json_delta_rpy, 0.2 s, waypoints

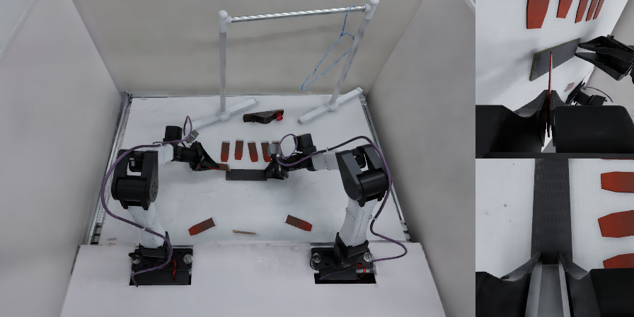R 320 -66 24, 0 91 -42, 100 0 -2, 20. L 338 136 61, 21 -79 -58, 26 -53 81, 2. Camera -162 53 978, 50 -1 -87, -1 -100 0

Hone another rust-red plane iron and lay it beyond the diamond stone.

{"right": {"position": {"x": -4.1, "y": -1.5, "z": 18.7}, "rotation": {"roll": -1.3, "pitch": 0.2, "yaw": -1.3}, "grip": 0.64}, "left": {"position": {"x": 30.1, "y": 4.2, "z": 14.8}, "rotation": {"roll": 6.4, "pitch": 3.2, "yaw": 15.1}, "grip": 0.00}}
